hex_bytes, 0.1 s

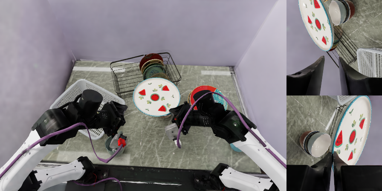R 110 612 326, -73 60 32, -42 -77 49, 4. L -79 562 303, 71 62 33, -50 78 -38, 31. Camera 903, -1 83 55, 100 1 0

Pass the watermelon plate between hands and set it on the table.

800800800800800800FFF7DD8058BD8218127EF907
